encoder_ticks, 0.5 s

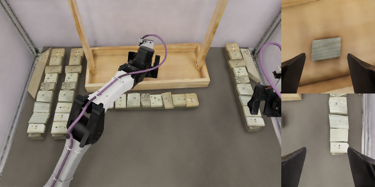R joints -26 73 60 -28 -20 -17, 342 -415 197, 76 0 -64, 0 -100 0, 80. L joints -31 150 132 -21 -17 -13, 592 1 61, 78 -13 -62, -17 -99 0, 84. Camera -20 6 875, 51 1 -86, 1 -100 -1
1756,2884,2727,1731,1826,1853,80,1699,3753,3549,1806,1853,1900,84

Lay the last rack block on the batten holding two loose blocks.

1756,2884,2727,1731,1826,1853,80,1699,3769,3577,1826,1819,1883,85
